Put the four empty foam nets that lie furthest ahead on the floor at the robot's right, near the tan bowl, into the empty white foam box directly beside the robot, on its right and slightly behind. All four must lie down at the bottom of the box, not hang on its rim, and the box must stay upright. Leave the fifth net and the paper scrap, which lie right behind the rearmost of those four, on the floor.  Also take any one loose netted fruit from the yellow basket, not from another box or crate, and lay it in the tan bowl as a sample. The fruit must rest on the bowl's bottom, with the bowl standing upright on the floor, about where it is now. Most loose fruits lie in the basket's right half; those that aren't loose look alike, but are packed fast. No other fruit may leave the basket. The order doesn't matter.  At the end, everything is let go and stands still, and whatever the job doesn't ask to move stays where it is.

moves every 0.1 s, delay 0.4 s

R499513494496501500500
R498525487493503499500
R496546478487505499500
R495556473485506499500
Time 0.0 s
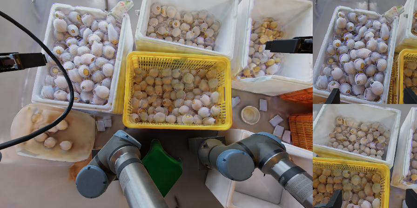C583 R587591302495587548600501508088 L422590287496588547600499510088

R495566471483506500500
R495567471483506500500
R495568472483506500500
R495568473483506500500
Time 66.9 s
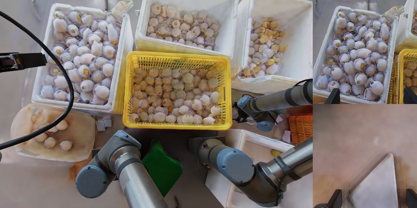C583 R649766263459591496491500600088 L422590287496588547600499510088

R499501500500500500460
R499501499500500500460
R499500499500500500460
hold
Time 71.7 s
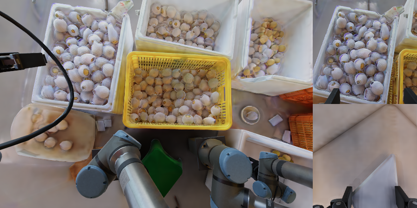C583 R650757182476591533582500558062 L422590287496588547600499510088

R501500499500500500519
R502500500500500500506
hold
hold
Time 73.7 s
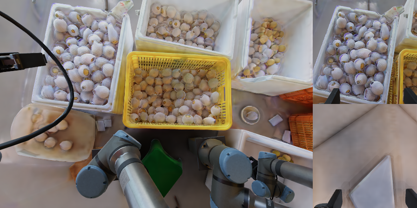C583 R651756181476591533582500557088 L422590287496588547600499510088

R526431501497491496500
R529433506497489496500
R531434509497487497500
R534437516497484497500
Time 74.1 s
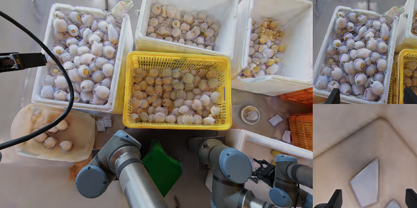C583 R657733181476592530578500563088 L422590287496588547600499510088

R537439521497483496500
R539447530497480496500
R541452536497479495500
R544464545497476495500
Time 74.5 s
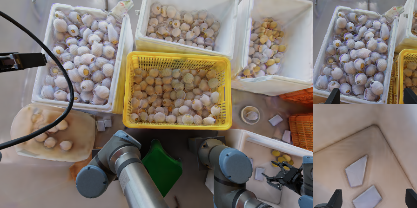C583 R667708183477594523568499573088 L422590287496588547600499510088

R545471549497474494500
R546486553497473495500
R546496555497472495500
R546512555498473495500
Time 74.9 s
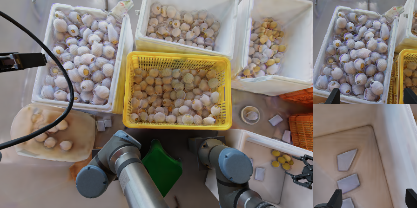C583 R682689194477596514548499588088 L422590287496588547600499510088

R545520554498473494500
R544531550499475494500
R543537548499476495500
R542546542500477495500
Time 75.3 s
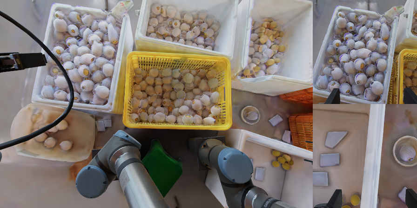C583 R699684213481598503516500599088 L422590287496588547600499510088

R541550539500478495500
R538557532501480495500
R536560529502482496500
R534564522502484497500
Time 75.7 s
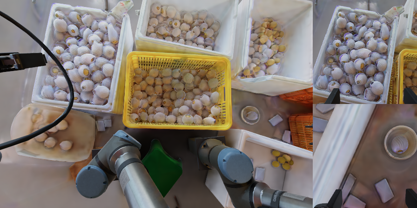C583 R715694232489599497484501599088 L422590287496588547600499510088

R533565519502485497500
R529569514502487497500
R525570511502489497500
R516561506501493499500
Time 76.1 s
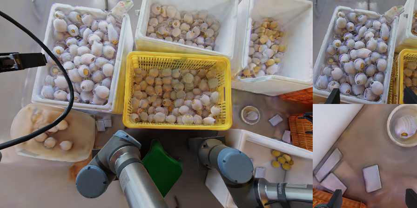C583 R729714243496600497461501592088 L422590287496588547600499510088

R509550502500496500500
R502527500
R500513500
R499502499
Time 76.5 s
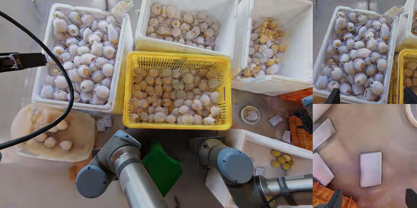C583 R739738249500600499447500585088 L422590287496588547600499510088

R500502499
R500502499
R500502499
R499502499
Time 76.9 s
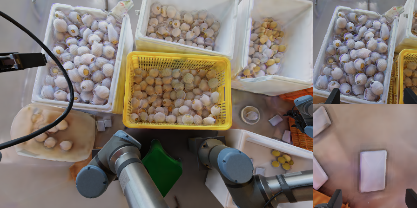C583 R741747249500600499445500583088 L422590287496588547600499510088

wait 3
R499514500500501500500
R497527501
R497542501501502499500
R497545502501502499500
R498539501
R499528501
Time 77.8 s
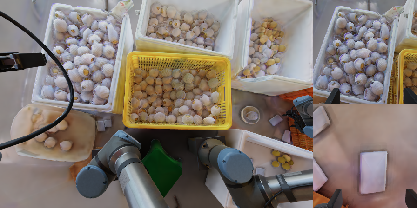C583 R741750249500600499445500584088 L422590287496588547600499510088

R500516502
R501511502
R501505502500500500460
R501502501500500500460
